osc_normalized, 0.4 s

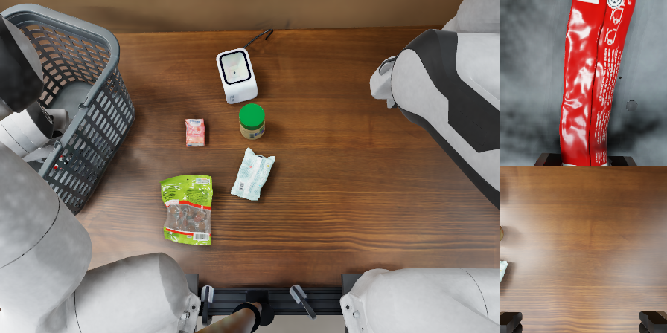R 335 -257 339, 0 2 -100, -2 -100 -2, 78. L 343 534 48, -22 -6 -97, 25 -97 0, 27. Camera 26 26 902, 32 2 -95, 0 -100 -2

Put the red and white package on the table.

[0.000, 0.000, 0.000, 0.000, 0.000, 0.000, -1.00, 0.054, -0.053, 0.463, 0.003, 0.003, 0.201, 0.41]
